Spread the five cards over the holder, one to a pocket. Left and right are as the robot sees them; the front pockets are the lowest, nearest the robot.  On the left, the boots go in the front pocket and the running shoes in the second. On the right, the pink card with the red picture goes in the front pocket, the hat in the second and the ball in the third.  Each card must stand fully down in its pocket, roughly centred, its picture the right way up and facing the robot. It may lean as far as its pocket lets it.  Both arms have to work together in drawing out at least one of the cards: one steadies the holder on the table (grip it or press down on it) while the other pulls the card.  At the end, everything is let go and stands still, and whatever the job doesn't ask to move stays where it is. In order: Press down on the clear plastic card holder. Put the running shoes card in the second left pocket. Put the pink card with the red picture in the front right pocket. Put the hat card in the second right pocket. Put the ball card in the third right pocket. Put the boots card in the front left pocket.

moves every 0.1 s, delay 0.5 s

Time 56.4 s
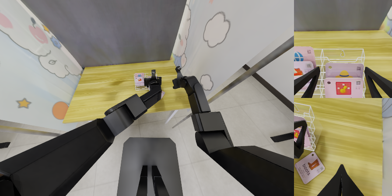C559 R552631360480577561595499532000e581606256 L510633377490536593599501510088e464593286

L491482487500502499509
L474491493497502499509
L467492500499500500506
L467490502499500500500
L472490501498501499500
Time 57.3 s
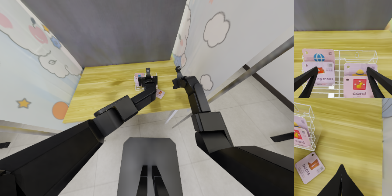C559 R552631360480577561595499532000e581606256 L497628374488541590599502512096e449594285

L487490508
L483491508500499500500
L490496508
L498496509
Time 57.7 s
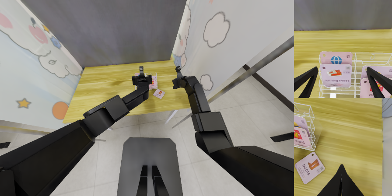C559 R552631360480577561595499532000e581606256 L489627373489544589599501511096e441593284

L498498510
L496501510
L497502509
L500501509
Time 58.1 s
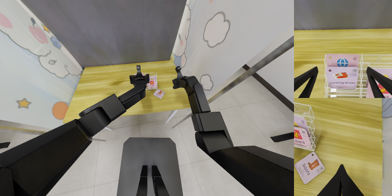C559 R552631360480577561595499532000e581606256 L485626375490545589599501511096e438591285

L502498507
L502497505
L502496503
L502497503
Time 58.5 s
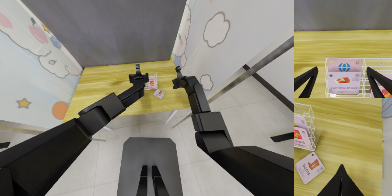C559 R552631360480577561595499532000e581606256 L483627378490545589599501511096e438591285

L502497503
L502497502
L502497502
L502498501
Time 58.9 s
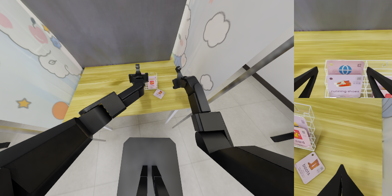C559 R552631360480577561595499532000e581606256 L483627379490545589599501511096e438590286

L501499501
L500499500
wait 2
L501500501499500500500
L501501503498500499500
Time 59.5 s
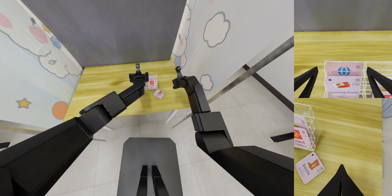C559 R552631360480577561595499532000e581606256 L484627380490545589599501511096e439590286

L501501504497501499500
L500501504497501500500
L499501504497500500500
L499503503497500500500
L500503503497500500500
L501503502496500500500
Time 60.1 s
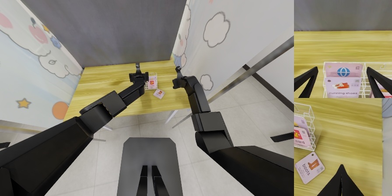C559 R552631360480577561595499532000e581606256 L484627381491547588599500510096e439589287

L502501502
hold
L501502499
L501503498
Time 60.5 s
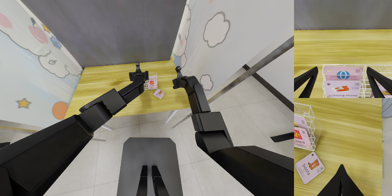C559 R552631360480577561595499532000e581606256 L484627382491550586599500510096e439588289

L501503498
L501502498
L500502499
L501502499
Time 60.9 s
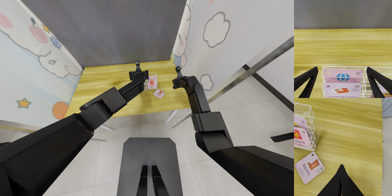C559 R552631360480577561595499532000e581606256 L484627383491552585599500511096e439587290

L500502499
L501501499
hold
L500501499500500500495
L500500500500500500495
L501500500500500500495
L500500500500500500495
L500500500500500500495
L500500500500500500495
L499500500500500500495
L499500500500500500495
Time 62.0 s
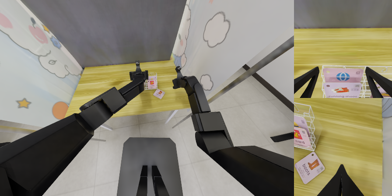C559 R552631360480577561595499532000e581606256 L484627383491552585599500510091e439587290

L499500500500500500495
L499500500500500500495
L499500500500500500495
L499500500500500500495
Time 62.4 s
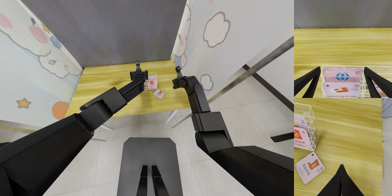C559 R552631360480577561595499532000e581606256 L484627383491552585599500510085e439587290

L499500500500500500495
L499500500500500500495
L501493501504500501508
L503486502508501501500
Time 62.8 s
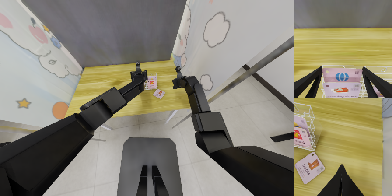C559 R552631360480577561595499532000e581606256 L484627383491552585599500510078e439587290

L502478506507501501500
L501473509504500500500
L500467512503500500500
L499458517505501501500
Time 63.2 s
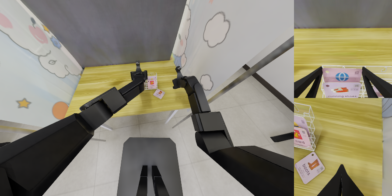C559 R552631360480577561595499532000e581606256 L484626383491551586599500510077e439587290

L513466514506501501500
L527481508504500501500
L528494502
L534496501502501500500
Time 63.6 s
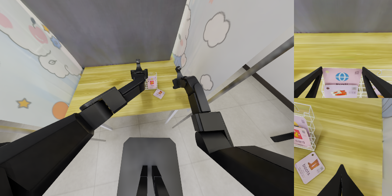C559 R552631360480577561595499532000e581606256 L485622384491547588599499510077e440586291

L525495503503500501500e526502502
L522497504
L522499501501499499500
L512499501
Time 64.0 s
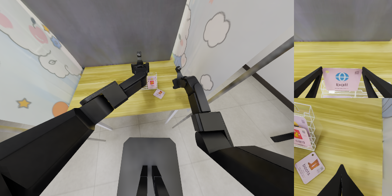C559 R552631360480577561595499532000e581606256 L492612388492544590600499509077e443583295

L507500502
L506500503
L510499503
L511496503
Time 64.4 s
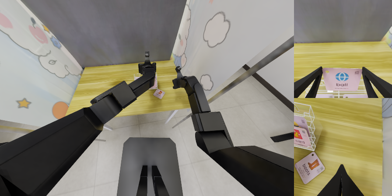C559 R552631360480577561595499532000e581606256 L502611388492540591600500509077e452583295

L508495504502500500500
L505495504
L506496503
L507496503
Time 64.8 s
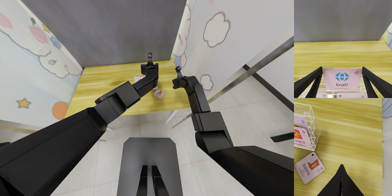C559 R552631360480577561595499532000e581606256 L505613388491541591600500509077e456583296

L505495503
L501494503e502494505
L499494504e500494505
L500492504
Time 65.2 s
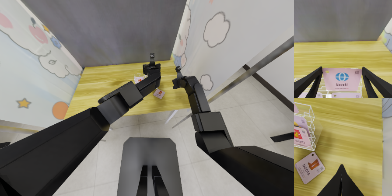C559 R552631360480577561595499532000e581606256 L508613388492540591600500509077e459583296

L499494503
L499496502
L499497502
L499497502
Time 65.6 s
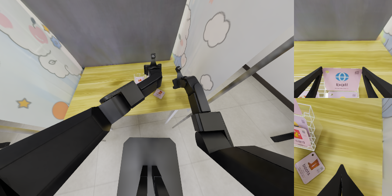C559 R552631360480577561595499532000e581606256 L510613388492541591600499509077e461583296

L499498501
hold
hold
hold
